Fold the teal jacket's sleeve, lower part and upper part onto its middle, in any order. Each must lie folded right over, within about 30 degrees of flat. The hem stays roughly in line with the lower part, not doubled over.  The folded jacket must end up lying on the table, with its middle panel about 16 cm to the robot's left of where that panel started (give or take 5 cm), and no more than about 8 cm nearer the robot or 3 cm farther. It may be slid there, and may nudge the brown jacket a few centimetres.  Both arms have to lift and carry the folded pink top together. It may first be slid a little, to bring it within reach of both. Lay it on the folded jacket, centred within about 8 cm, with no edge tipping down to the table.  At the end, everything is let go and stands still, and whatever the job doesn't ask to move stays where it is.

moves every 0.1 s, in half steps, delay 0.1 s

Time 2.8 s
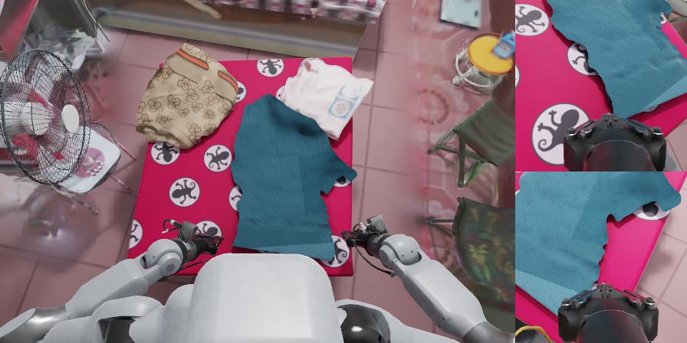C571 R571807300469590532591519537000e627688207 L470802292546584529583472451000e364718220

L509516498e492494535
L502514500498502502500
L504512499
Re508474528 L506512499
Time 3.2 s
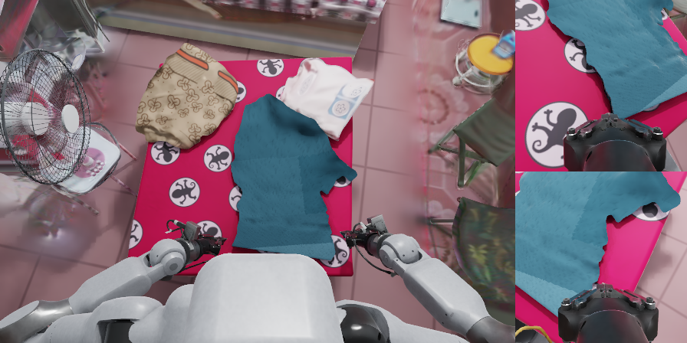C571 R571807299469590531591518537000e628684210 L472805292546585528583471452000e364718224

Re508474528 L507512497e493490533
L504510499498502500500e489482541
L498506500
hold
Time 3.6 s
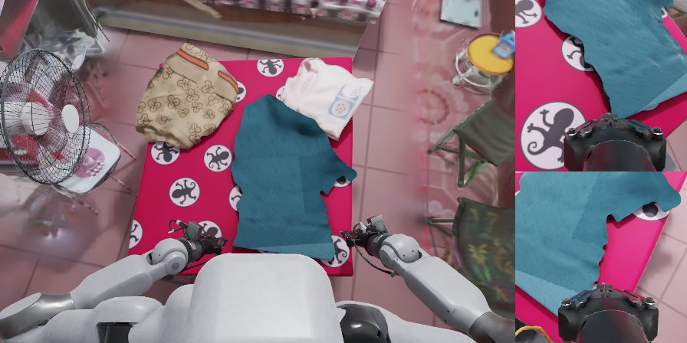C571 R571807299469590531591518537000e629682213 L473807291546585527582471451000e364718228

hold
hold
hold
hold
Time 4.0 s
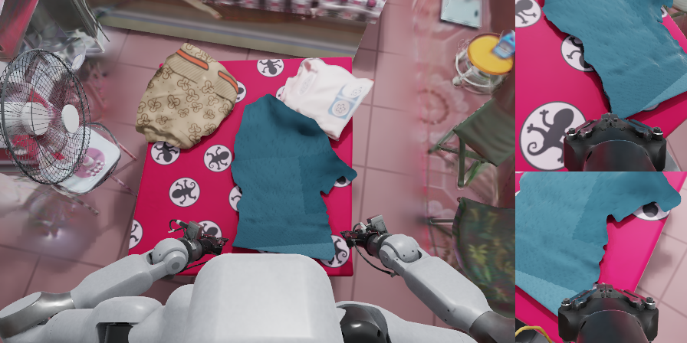C571 R571807299469590531591518537000e629681214 L473807291546585527582470451000e364718228

hold
hold
R498524502 L504524501
R493548503 L508548502
R497546495 L512546501
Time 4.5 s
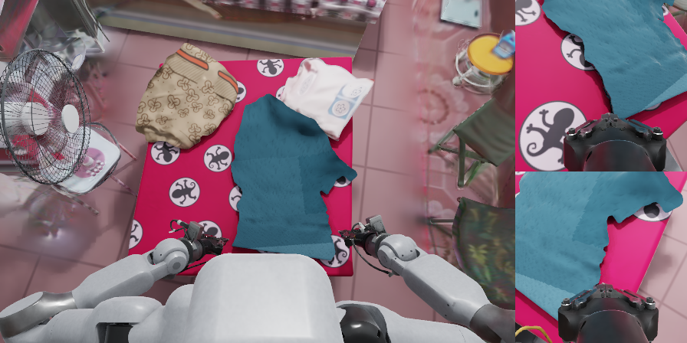C571 R569811301468589533591520536000e629678225 L474811291546585526582471451000e364719229

R501534488 L512532501e507512522
R487522487 L520516504e506508530
R481512494 L522510503
R478504497 L524502503
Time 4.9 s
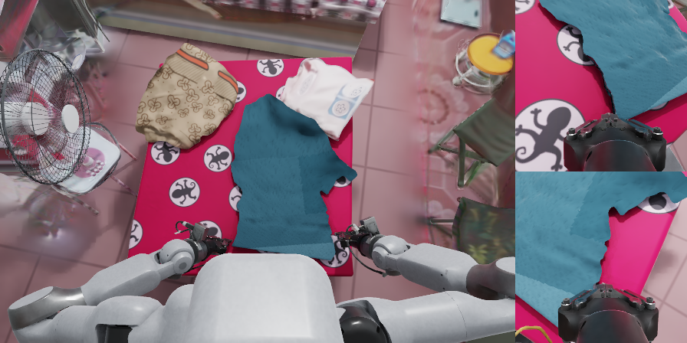C571 R568816300469590532591518537000e629671246 L477816292546585527582471451000e366723232

R477500495 L522500501
R464498486 L496498501500498500500e491484521
R444498473498500502500 L471496500500498502500e477462520
R426496463496500501500 L452496502501498504500
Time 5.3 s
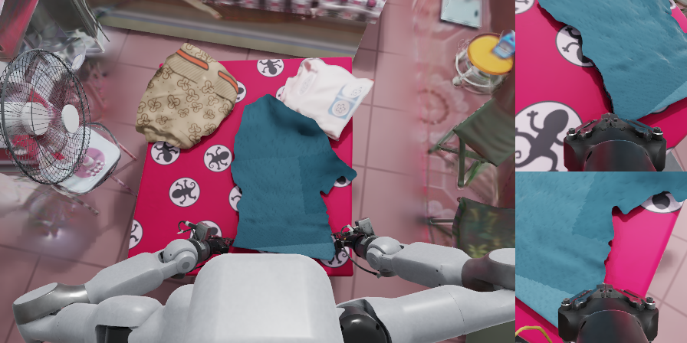C571 R563817298472591532592516536000e627672252 L474817293543586527584473452000e366721234

R426494463496500501500 L451494501499496504500
R420494462495498503500 L447494500499496504500
R420494464495496503500 L448494503499496504500
R442494475497496503500 L471496500
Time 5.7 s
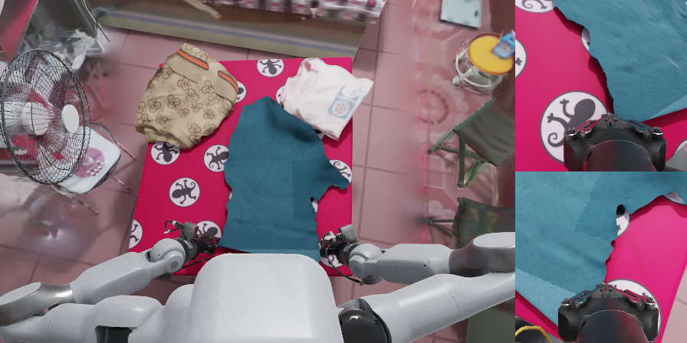C571 R550817292473592529592516535000e624674260 L461817294538588528586477455000e361712234

R442494475496496507500 L471494500500498500500
R432496473498494510500 L459494501500498500500e483456502
R438494474498492508500 L467496501500498502500
R440494474498494508500 L469496501
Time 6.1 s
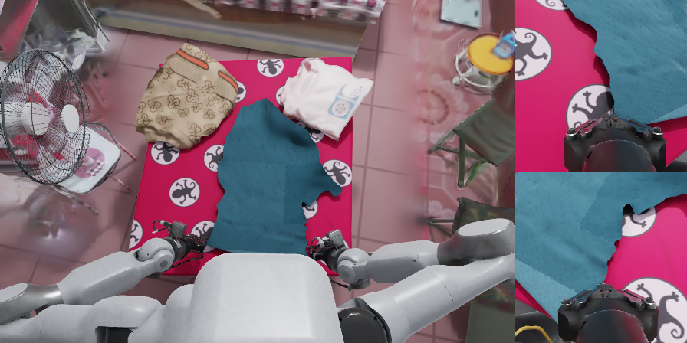C571 R541817287469591527591519537000e621678268 L452816295535589529588479457000e358704233

R428494472498494510500 L458496503500500500500
R436492474496494509500e470514551 L465498502
R438492476498494508500e465512556 L469496503499500496500
R429492476500492508500 L460496504499502494500
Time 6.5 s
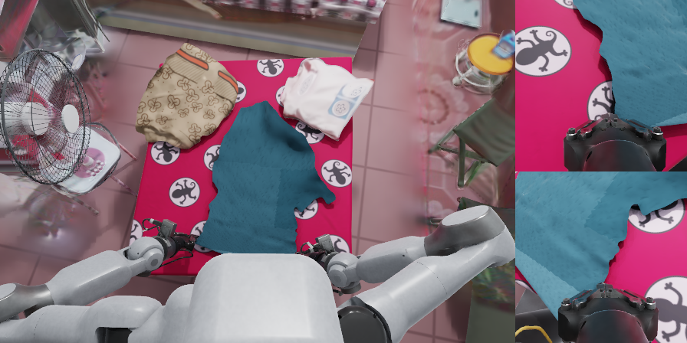C571 R531817283466591525589523539000e617682276 L443816296535589529588479457000e356697233

R440492476498494510500 L471498504
R443492481498494510500 L473498502499504496500
R433494479498494510500e451522557 L465496502497504493500
R423492477500494510500e440524567 L456498507497502495500
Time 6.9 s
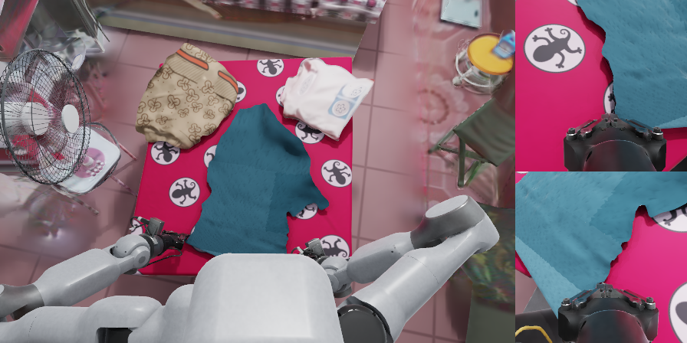C571 R520818278461589522587528542000e610686283 L433816297537589528587478456000e354690232

R429492476500492508500 L464496506497504495500
R465492482498496508500 L478496505
R496490491499498506500 L487498505
R515478495e493466513 L489482504
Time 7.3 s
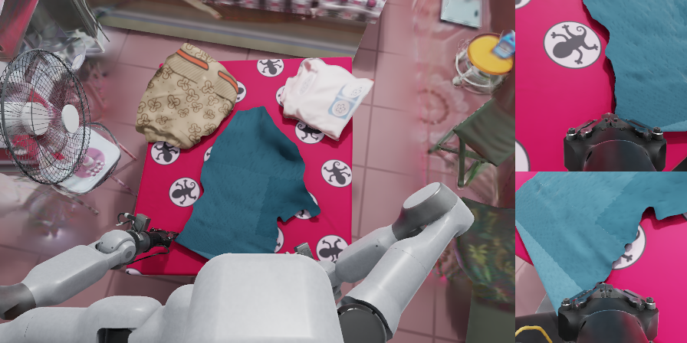C571 R512817274457588520584531544000e604688290 L427816298539588526586475455000e354685231

R520466494e493454515 L482466508
R514446493 L485446511
R510432494 L492432507
R503456497 L499456504
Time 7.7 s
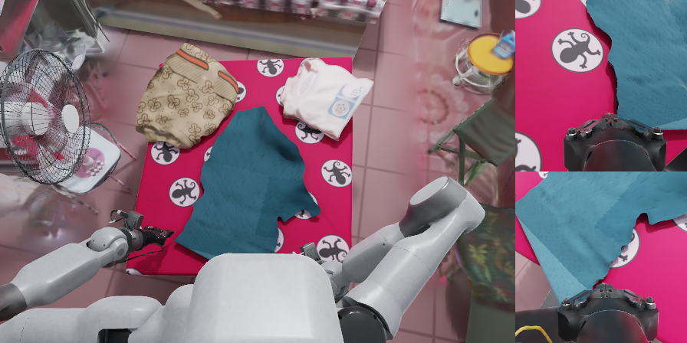C571 R516807274457588520584531544000e605680290 L423806299539588526586475455000e353678231

R501486496 L503486503
L504498499
L504498499
L504498499
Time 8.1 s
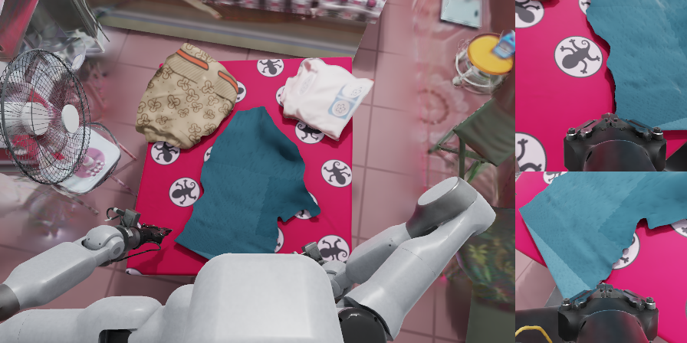C571 R516805273456588520584532544000e607676289 L423805299539588526586475455000e353674230

hold
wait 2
R504466519495512497500 L508460500
R510434539487526493500 L516420500502498500500
R504436554489528495514 L540434503505498505500
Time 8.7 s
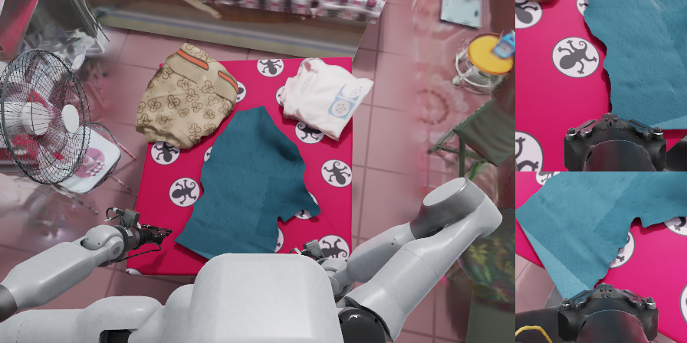C571 R518799276462590519589531534000e609671286 L425797299539588526586475456000e353672230

R504456556491526496508 L566468498505498505500
R506474546495518497505 L569484493502498500500
R507486553497520497507e512492482 L562500495502498500500
R515498561491526494508e508500490 L564516498503496503500
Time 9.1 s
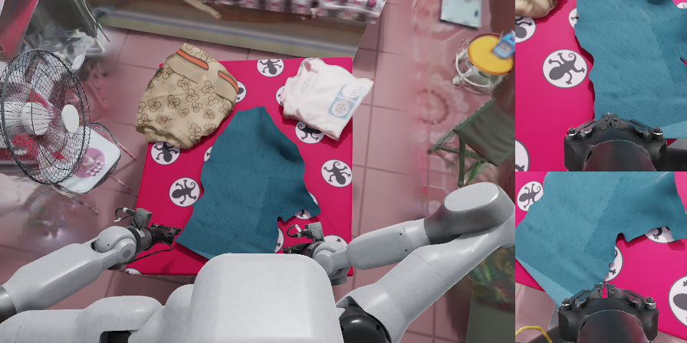C571 R520793285468593518594530516008e612664281 L436794299535589529588480457000e353674230

R511500554495520495506 L559516495
R511498554497518495512 L537536492
R513500552493520494511 L515560499502498502500
R511500560495520495508 L509570498
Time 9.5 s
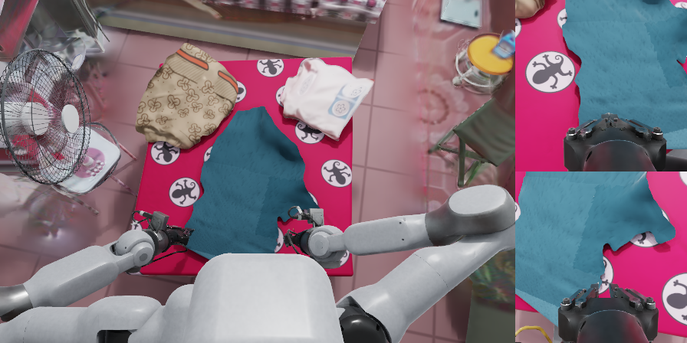C571 R523794295474595517596527499023e612663281 L444801299533589532589481458000e354687232

R514500565495524495512 L507542495
R519500572493528492511 L498514498
R513500554495518495507
R510498556495520495512e502520502
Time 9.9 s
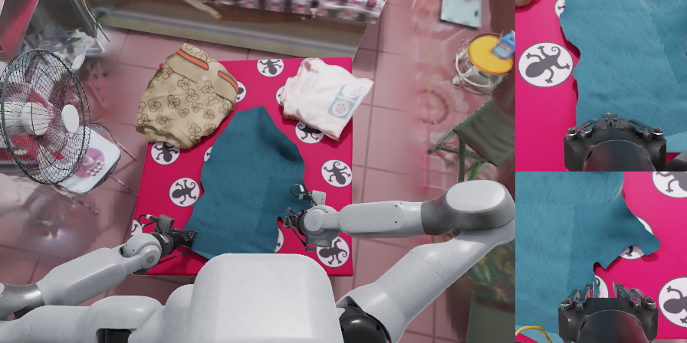C571 R526793307480597516596522482034e610664283 L445806298533589531589481459000e355693233

R517500563492528492510e501530504
R509500551497520497507
R511502552499520496511
R515502561495530493510
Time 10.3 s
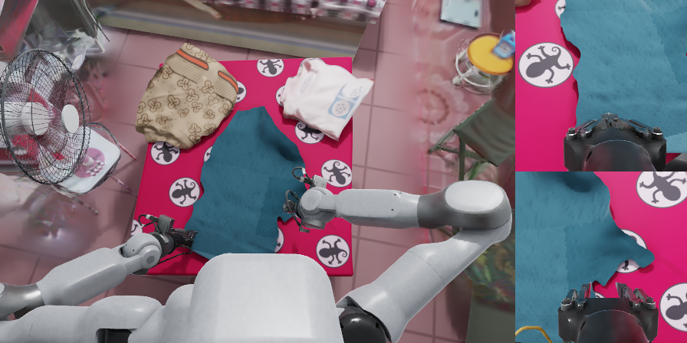C571 R529794316487598514592517465047e610668284 L445806298533589531589481459000e355693233

R509498551499520494507e502538502
R512500550499520494511e506550499
R515504554495530493510
R510500549499520496507
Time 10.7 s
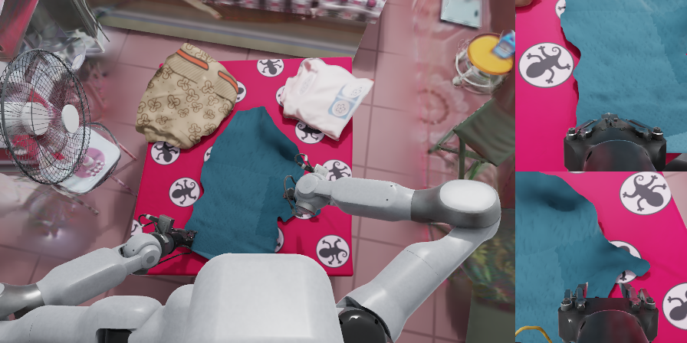C571 R533793328496599514585511448061e609675286 L445806298533589531589481459000e355693233

R506500546499520496511e497548503
R516502557495530493510e488562508
R506502546498522498507
R509502545499522496511
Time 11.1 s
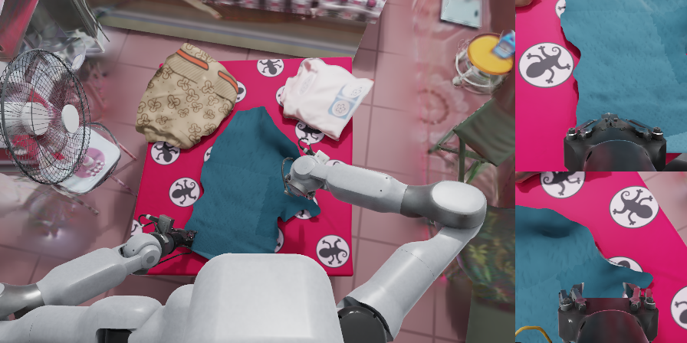C571 R535793337501599513576508436072e607683288 L445806298533589531589481459000e355693233

R516502557496530491510
R506500546499520496507
R509514543499518496507
R514526546497524493506
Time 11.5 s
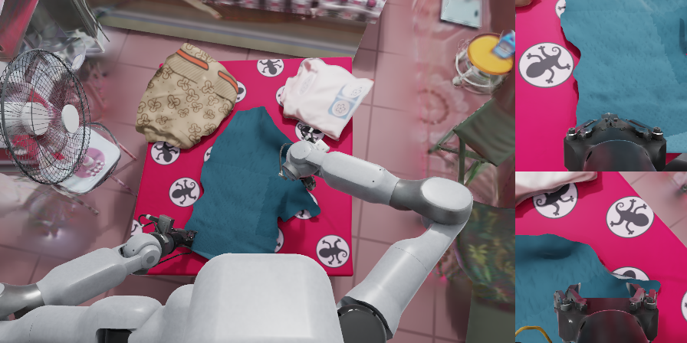C571 R538794346508599510565503424083e602689292 L445806298533589531589481459000e355693233

R510522545499520496500
R509524533499514496500
R507526526501512496500
R503526521500510498500
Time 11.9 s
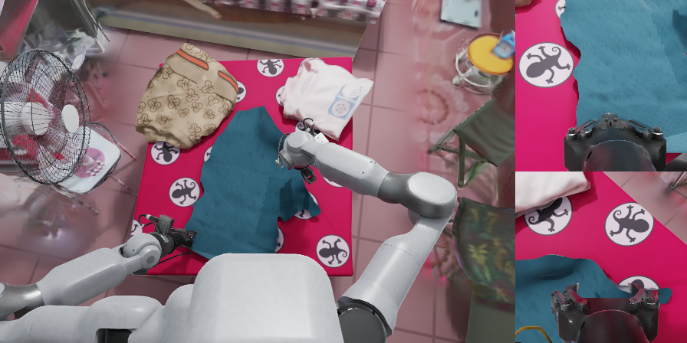C571 R539799354512599509556501417087e597692295 L445806298533589531589481459000e355693233

R504522517498508498500
R503516515500506498500
R501512513500506500500
R502510511
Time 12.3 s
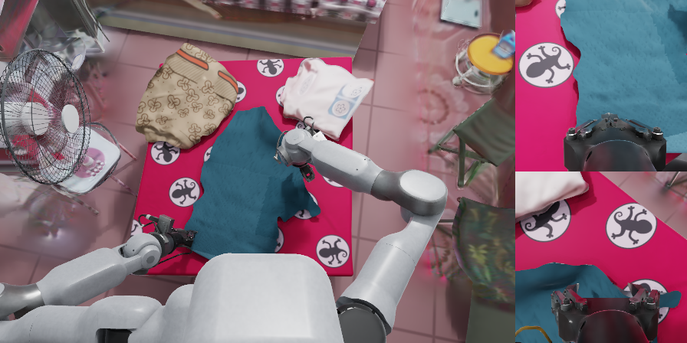C571 R541802356514599508552500415087e595695297 L445806298533589531589481459000e355693233

R498510508500504500500 Le500494510
R498510508500504498500e491518502 Le500494510
R498510508500504498500e489520502
R497510505
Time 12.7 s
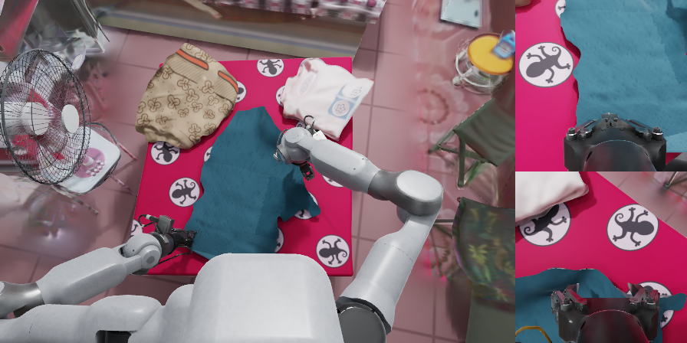C571 R541804358515599508550500414087e593697297 L445806298533589531589481459000e355692234

R499506504
hold
hold
hold
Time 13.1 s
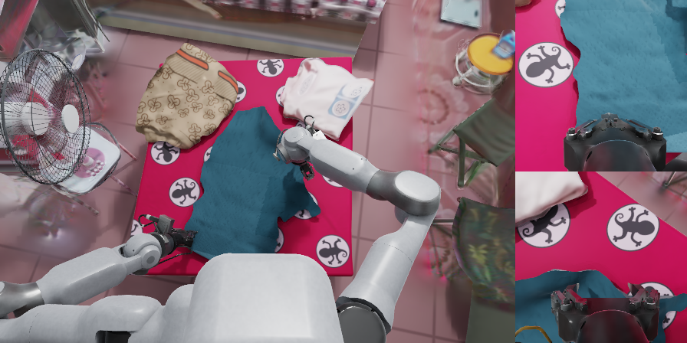C571 R541805359515599508550500413087e593698297 L445806298533589531589481459000e355692234

hold
hold
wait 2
R502520500 L500514502
R503534503 L498524502
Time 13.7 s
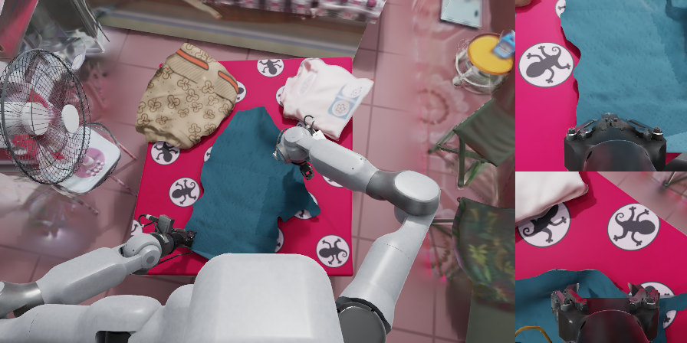C571 R541806359514599509550500413087e592699297 L445807298533589532589482459000e355693234

R506538499498502500500 L500526502
R506530501 L500522500
R504524501 L502516498
R504520499 L503512497
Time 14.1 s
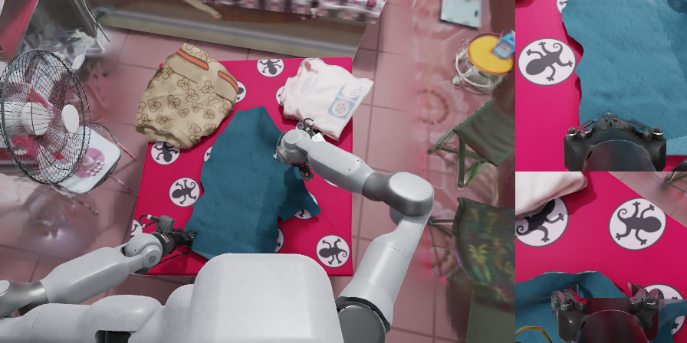C571 R541812360514599508549500413087e591701298 L444811299533589532589482459000e355695234

R504518499 L505510497
R504516499 L502510498
R504514499 L502508498
R504514499 L500510498
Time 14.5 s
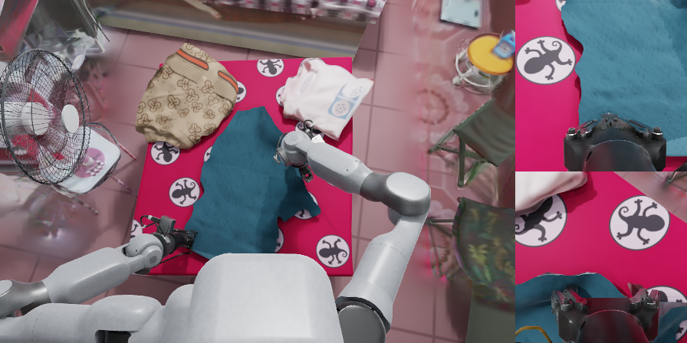C571 R542815360515599508549500413087e590702298 L445812299533589532589482459000e356696235

R504514501 L500512498
R502508498 L501510496
R502504498 L499510494
L499510494
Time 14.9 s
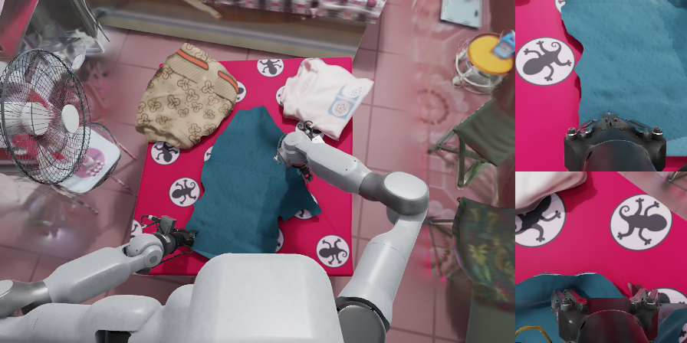C571 R542817360515599508549499413087e589702298 L445812299533589532589481459000e356697235

L499508494
L497508493
L497508493
L499508494
L497508493
L497508493
L499508494
L497508493
L497508493
L499508494
L497508493
R500500500500500500494 L497508493
R500500500500500500494 L499508494
R500500500500500500488 L497508493
R500500500500500500488 L497508493
R500500500500500500488 L499508494
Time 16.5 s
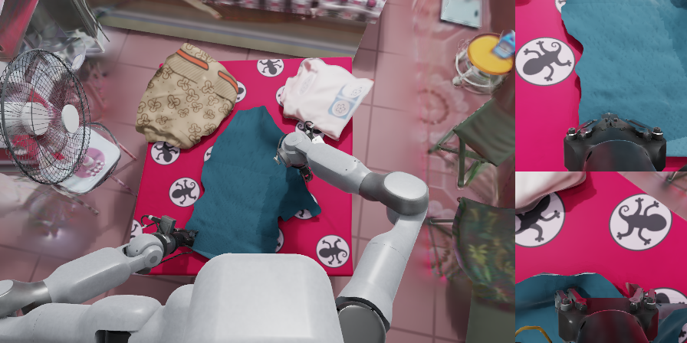C571 R542817360515599508549499413074e589702298 L445812299533589532589481459000e356697235

R500500500500500500488 L497508493
R500500498500500500488 L497508493
R500500498500500500488 L497508493
R499500496500500500488 L497508493
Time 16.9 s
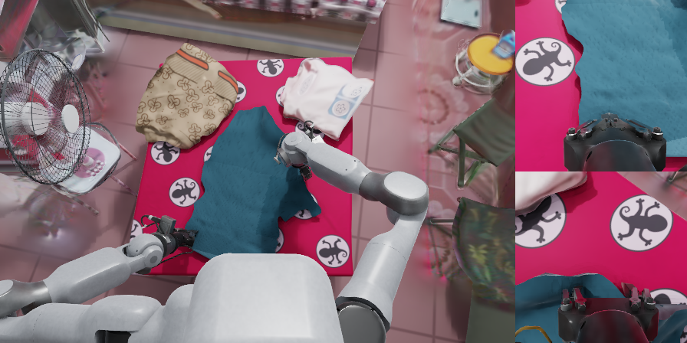C571 R543817361515599508549500413062e589702298 L445812299534588532589481459000e356697235

R499500496500500500488 L497508493
R497502495498500502488 L497508493
R495502495498500502488 L497508493
R495502495500500500488 L497508493
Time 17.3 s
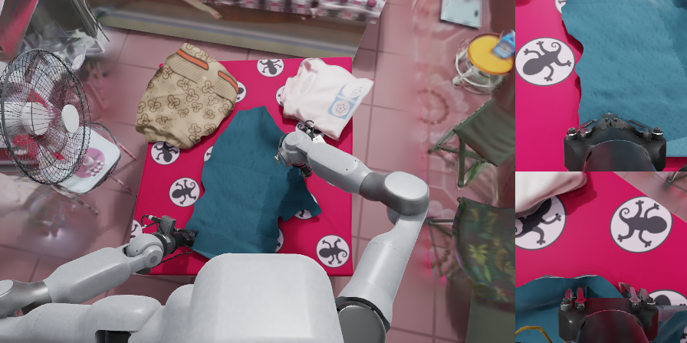C571 R543817361515599508548500413052e589702298 L445812299534588532589481459000e356697235

R495502495500500500488 L497508493
R493502492498498502488 L497508493
R493502492498498502488 L497508493
R493504492498498502488 L497508493
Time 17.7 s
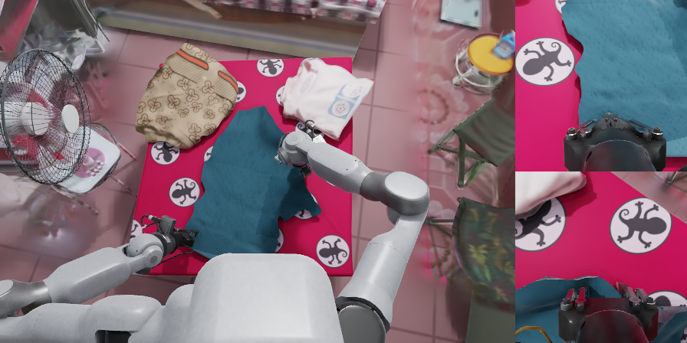C571 R544817361515598509548500412045e590702298 L445812299534588532589481459000e356697235

R492504492498498502488 L497508493
R492504492498500502488 L497508493
R490504492498500502488 L497508493
R490504490498498502488 L497508493
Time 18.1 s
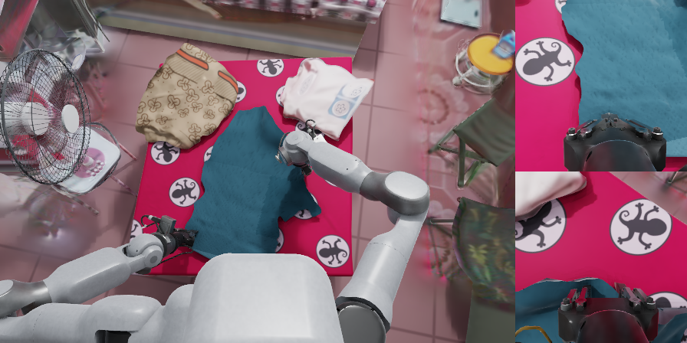C571 R544816362516598509548500412038e590702298 L445812299534588532589481459000e356697235

R488504489498498502488 L497508493
R488504489498498502488 L497508493
R488504489498498502488 L497508493
R486504489498498502488 L497508493
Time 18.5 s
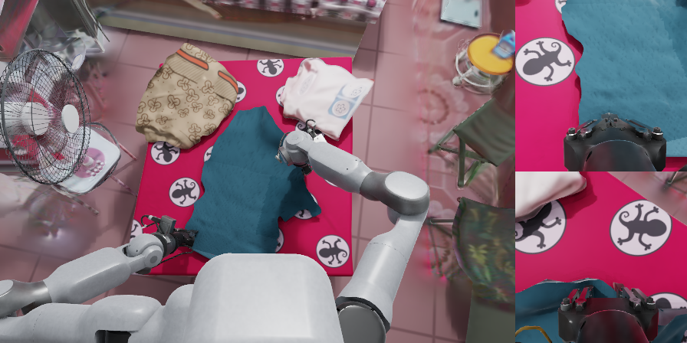C571 R544816362516598509548500412034e590702298 L445812299534588532589481459000e356697235

R486504489498498502488 L497508493
R486504489498498502488 L497508493
R487504487497498503488 L497508493
R485504486497498503488 L497508493
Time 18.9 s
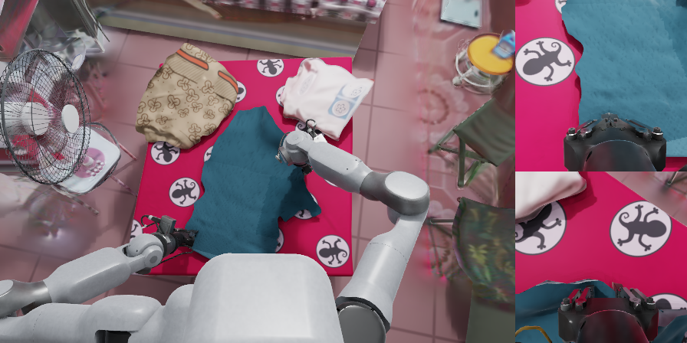C571 R545816362516598509548500412030e590702298 L445812299534588532589481459000e356697235

R485504486497498503488 L497508493
R483504486498498502488 L497508493
R483504486498498502488 L497508493
R481506485497498503488 L497508493
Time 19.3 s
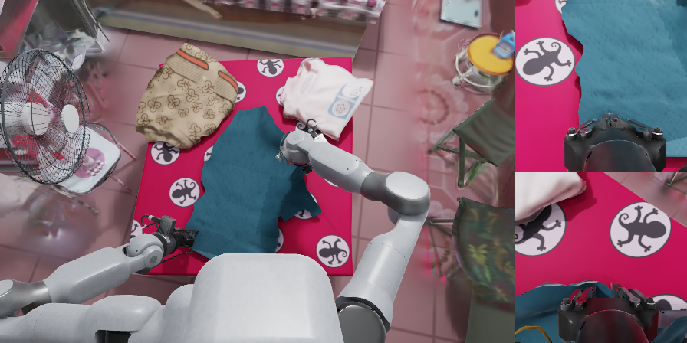C571 R545816362516598510548501412025e590702298 L445812299534589532589481459000e356697235

R481506485497498503488 L497508493
R481506485495496503494 L497508493
R481506484495496503494 L497508493
R481504485497498503494 L497508493
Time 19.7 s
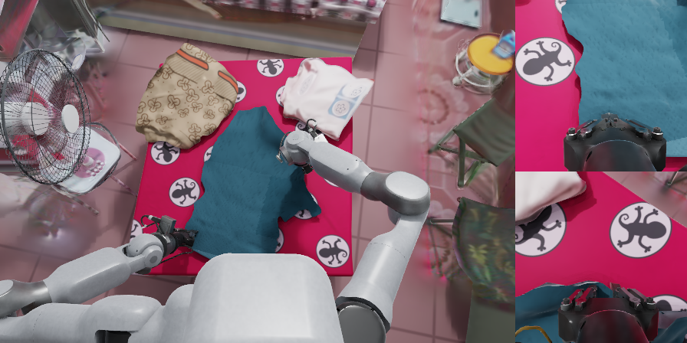C571 R545816362516598509548501412023e590702298 L445812299534589532589481459000e356697235

R481504485497498503504 L497508493
R481504484 L497508493
R481504484 L497508493
R481504485 L497508493
R481504485 L499508494
R481504485 L497508493
R481504485 L497508493
R480498487502498509500 L499508494
R480494489509496514500 L497508493
